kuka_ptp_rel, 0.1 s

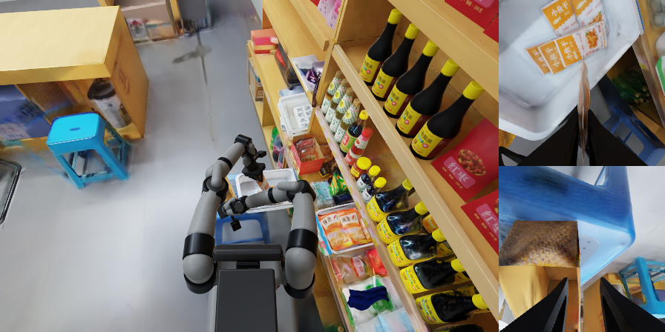R joints -76 5 -105 -91 -60 -4 -42, 377 129 75, 42 23 -88, -47 88 0, 29. L joints -83 -7 -81 -30 99 76 -25, 465 -47 205, -21 -40 -89, -39 -80 45, 8. Camera -197 -15 1306, 56 2 -83, 0 -100 -2

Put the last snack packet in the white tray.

R: PTP_REL {A1 -0.57, A2 0.48, A3 0.03, A4 -0.93, A5 0.23, A6 0.08, A7 -0.13}
R: GRIP(30.1)
L: PTP_REL {A1 0.99, A2 -0.93, A3 -1.24, A4 0.29, A5 5.37, A6 -1.65, A7 3.93}
L: GRIP(4.9)
